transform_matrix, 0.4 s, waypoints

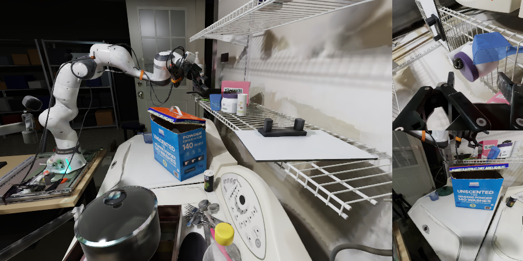R 808 -206 431, 50 -78 -38, 21 53 -82, 62. Camera 610 -1129 539, 15 92 -35, 99 -16 0
matrix: -0.844 0.206 0.495 0.808 -0.327 0.535 -0.779 -0.206 -0.425 -0.820 -0.384 0.431; gripper: 0.062

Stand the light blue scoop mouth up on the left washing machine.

matrix: -0.839 0.223 0.496 0.843 -0.327 0.522 -0.788 -0.274 -0.435 -0.823 -0.365 0.389; gripper: 0.030
